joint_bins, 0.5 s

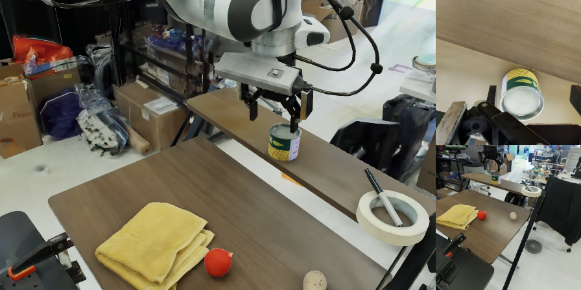R joints 0 45 5 -79 -3 132 -14, 765 55 221, 12 3 -99, -32 95 -1, 83. Camera 252 -408 638, 52 64 -56, 78 -63 0

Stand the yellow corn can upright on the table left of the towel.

128 142 129 153 128 117 125 245
